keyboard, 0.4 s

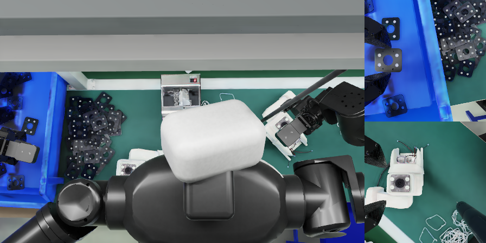R 347 1119 187, -2 100 4, -65 -4 76, 62. L -497 1111 95, 0 100 0, -25 0 -97, 44. Camera 1270, 0 99 16, 100 0 0

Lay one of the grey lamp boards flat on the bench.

R> f19 s1 l2 x32 L> f21 w1 x11
